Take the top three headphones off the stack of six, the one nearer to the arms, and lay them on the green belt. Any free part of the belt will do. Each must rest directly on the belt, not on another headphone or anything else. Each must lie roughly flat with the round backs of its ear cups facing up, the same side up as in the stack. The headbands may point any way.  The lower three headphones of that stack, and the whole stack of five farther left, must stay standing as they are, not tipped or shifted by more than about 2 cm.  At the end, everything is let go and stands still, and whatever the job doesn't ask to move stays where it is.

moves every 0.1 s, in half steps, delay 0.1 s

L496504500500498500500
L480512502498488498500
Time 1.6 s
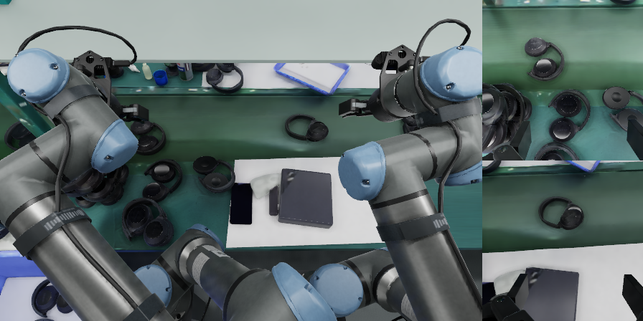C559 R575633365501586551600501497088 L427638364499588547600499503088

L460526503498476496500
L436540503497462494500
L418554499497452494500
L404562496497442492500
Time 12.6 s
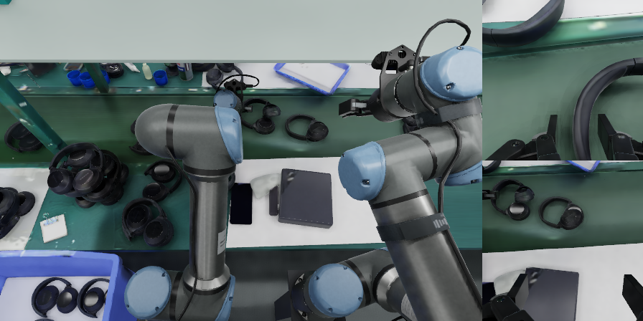C559 R575633365501586551600501497088 L499733460517579559598491484040

L502466500
L502466502
L502466502
L500474502
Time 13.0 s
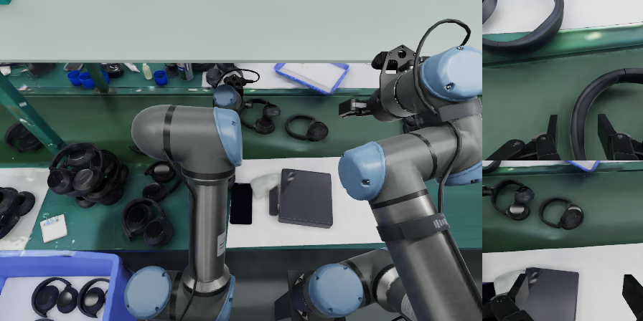C559 R575633365501586551600501497088 L499728460517579558598491484040

L500486500
L502494502
L502498502
hold
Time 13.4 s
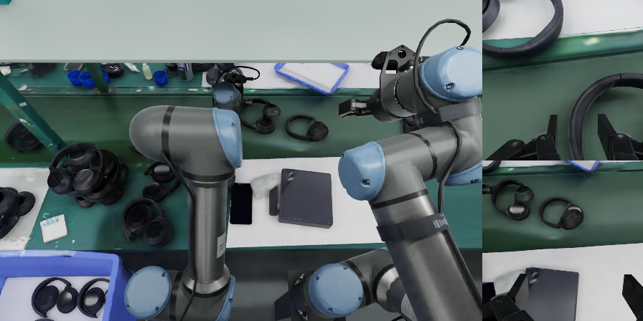C559 R575633365501586551600501497088 L499725460517579558598491484040

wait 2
L474490500500494500500
L400466494498480502500
L295434477496460504500
L202406445492442505500
L285432454494458503500
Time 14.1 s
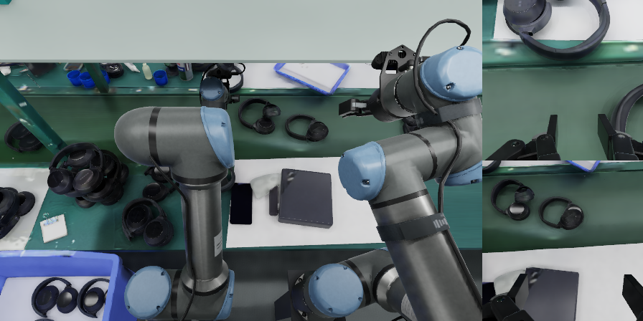C559 R575633365501586551600501497088 L477718458506581559600492500040

L262428418494450505500
L228424369492438505500
L255430379494444505500
L280436349492444503500
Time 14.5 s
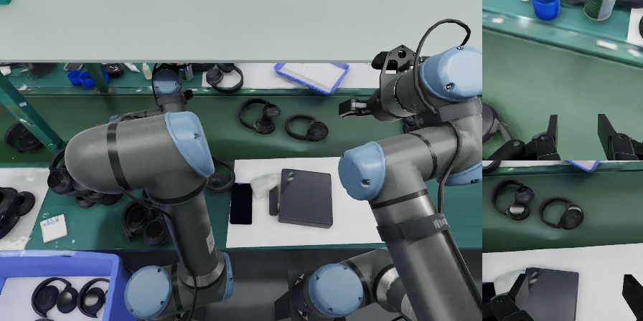C559 R575633365501586551600501497088 L429703441484583553594496534040

L287444313490440505500
L308450327492446503500
L356464333494452503500
L382474331494454501500
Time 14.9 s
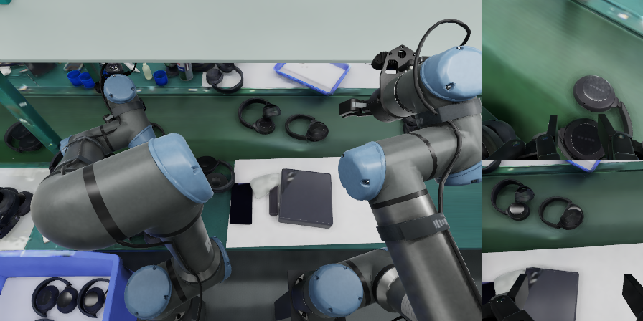C559 R575633365501586551600501497088 L395694413466585541578501563040

L371470298492444503500
L427484369494466501500
L471496439496484502500
L493500483
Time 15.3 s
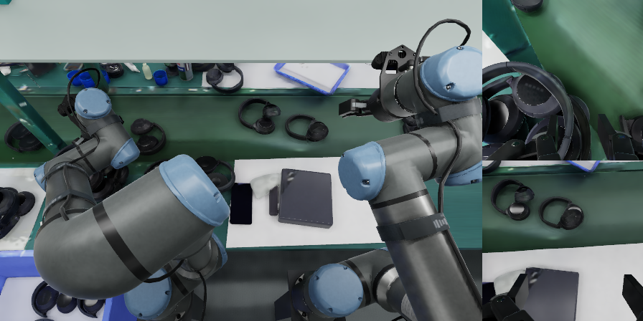C559 R575633365501586551600501497088 L377689385456585527559505581040

L500504498
L500504500
hold
hold
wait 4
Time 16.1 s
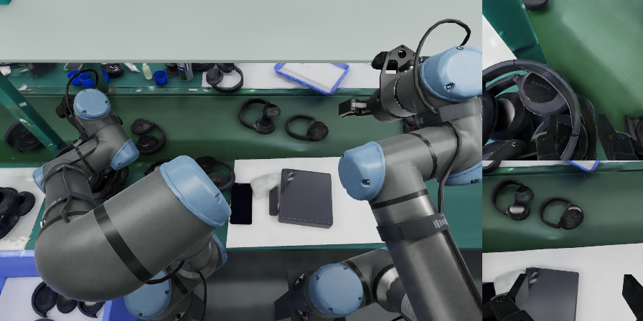C559 R575633365501586551600501497088 L377690384455585526558505581040

hold
L496512502
L492522503
L490530505
L489530507
L493524507
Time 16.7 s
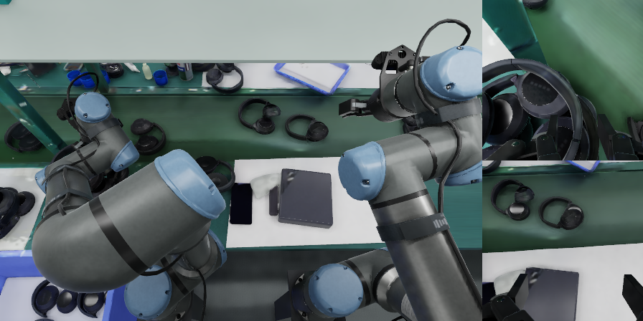C559 R575633365501586551600501497088 L375693384455585526558505582040

L494526505
L492526505502502498500
L489532507
L489530507
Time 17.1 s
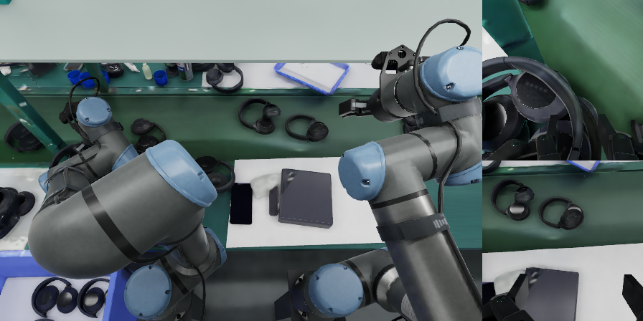C559 R575633365501586551600501497088 L373699386456585527558504581040

L494524505
L496518504
L500514502
L500510500500500500460
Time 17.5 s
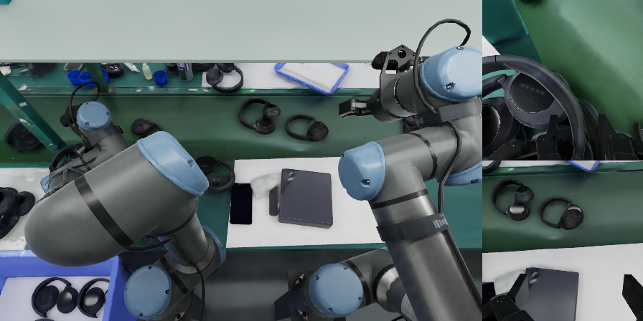C559 R575633365501586551600501497088 L372702386456585527558504581040

L500504500500500500460
L500500500500500500461
L500500500500500500477
L500500500500500500490
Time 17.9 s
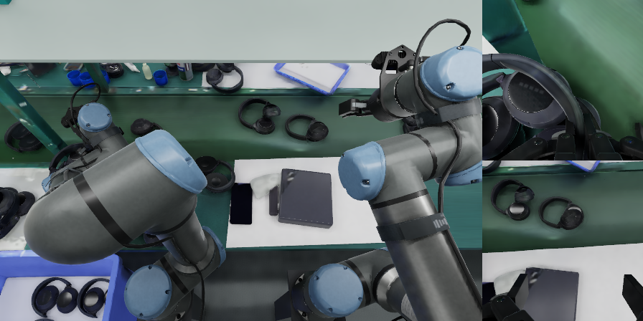C559 R575633365501586551600501497088 L372703386456585527558504581011

L500500500500500500490
L500500500500500500490
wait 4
L500488500
L500476502
L500472502
L506472499
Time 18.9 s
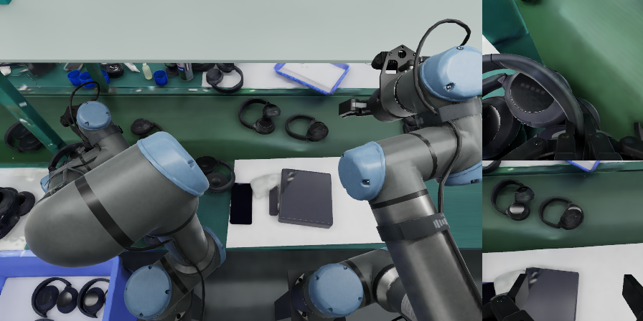C559 R575633365501586551600501497088 L373701386456586527558504581011

L514474495
L519470494
L519470494
L514476495
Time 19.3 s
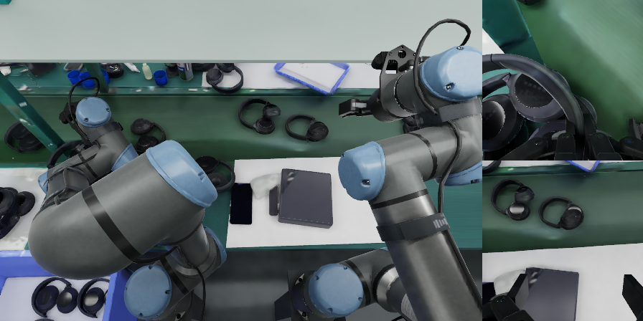C559 R575633365501586551600501497088 L375697385456586527558504581011

L514476495
L516476495
L519470494
L521470494
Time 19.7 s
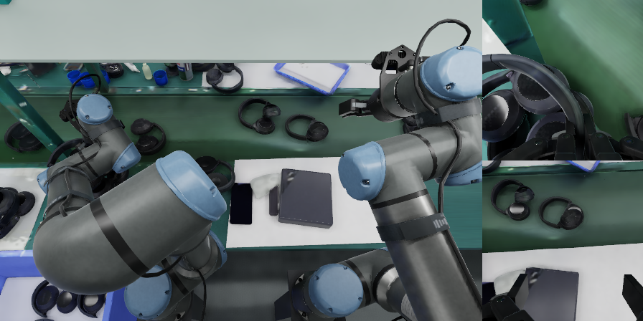C559 R575633365501586551600501497088 L378693384456586527558505581011

L514476495
L508484499
L502494500
hold
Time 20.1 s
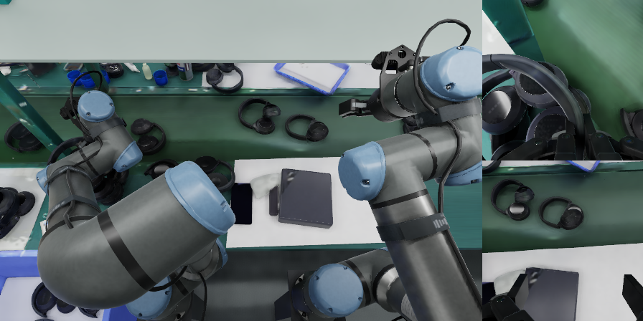C559 R575633365501586551600501497088 L380690383456586527558504581011

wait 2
L508502521500506500490
L536514577498526500490
L581534653498552502490
L640560719498578502490
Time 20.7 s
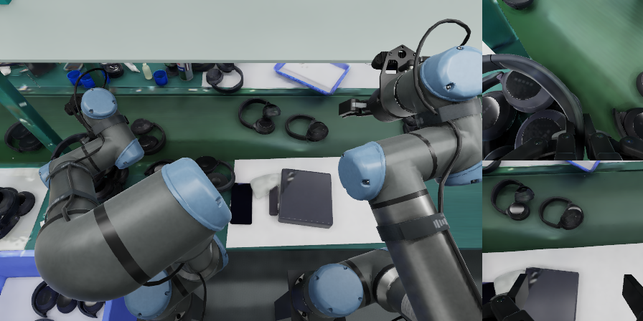C559 R575633365501586551600501497088 L384691391458586530565505575011

L700588750498592504490
L647564665498562502490
L678578654500564504490
L712594646502570504490
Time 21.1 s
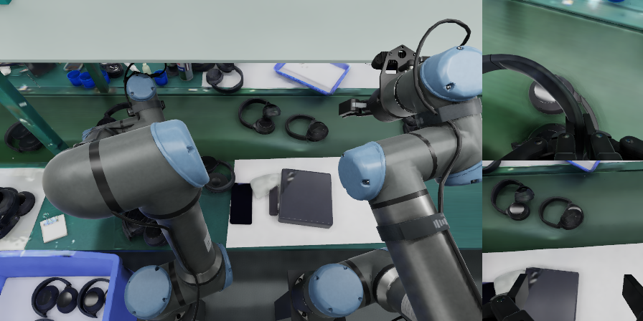C559 R575633365501586551600501497088 L413704428475586545593507537011

L694588631502564504490
L679584591500554504490
L663576566502546504490
L673580565502548502490
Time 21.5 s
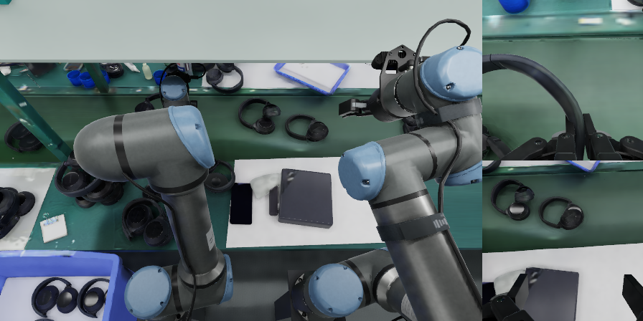C559 R575633365501586551600501497088 L446718448491585552600510502011

L578538525502522500490
L519510508
hold
hold
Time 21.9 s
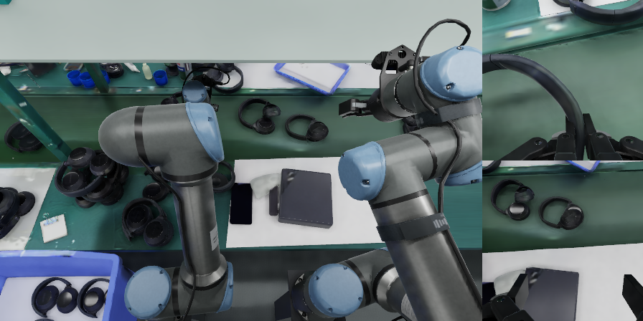C559 R575633365501586551600501497088 L461726454498584554599510487011

hold
L500512500
L500524500
L500534500
L500536498
L500536498
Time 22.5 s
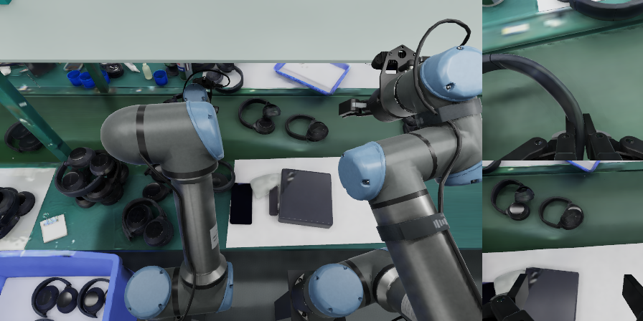C559 R575633365501586551600501497088 L461730454498584554599510487011

L500536498
L500530498
L500522498
L500516498
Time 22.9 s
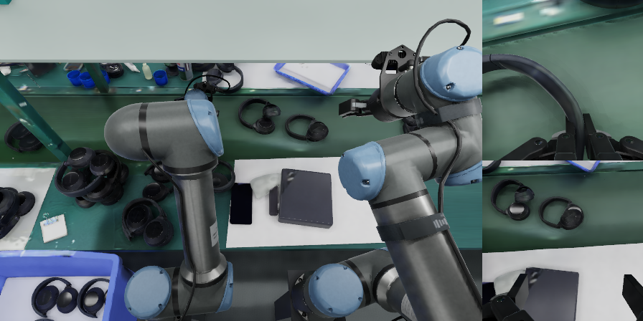C559 R575633365501586551600501497088 L461735454498584554599510487011

L500510500498500500530
L500506500498500500530
L500502500500500500530
L500502498500500500518
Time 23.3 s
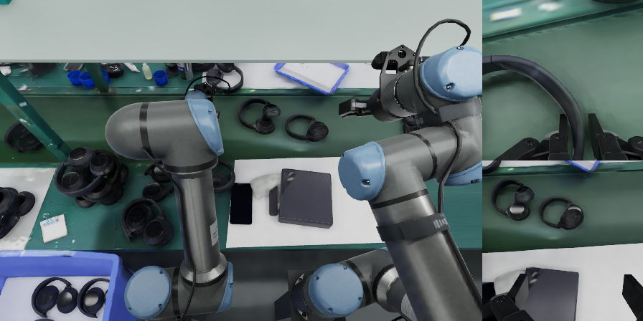C559 R575633365501586551600501497088 L461736454498585553599510487028

L500502498500500500506
hold
hold
hold
